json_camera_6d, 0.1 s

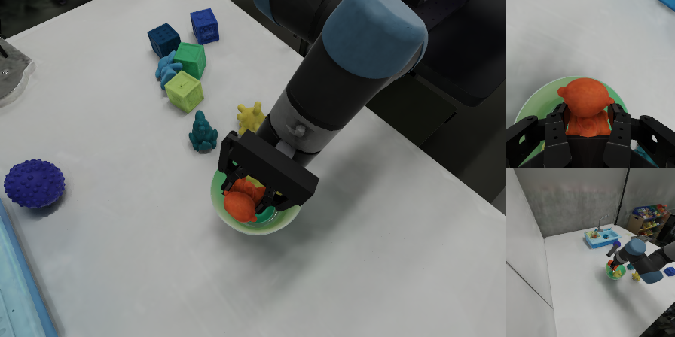R -13 41 458, -42 56 71, -83 -56 -4, 44. Camera 533, 1 -45 -89
{"arm": {"position": [-0.013, 0.041, 0.458], "rotation": [-0.382, 0.603, -0.700, -0.825, -0.564, -0.035], "gripper": 0.044}}

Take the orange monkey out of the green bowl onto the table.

{"arm": {"position": [-0.042, 0.005, 0.408], "rotation": [-0.356, 0.689, -0.631, -0.866, -0.497, -0.054], "gripper": 0.004}}
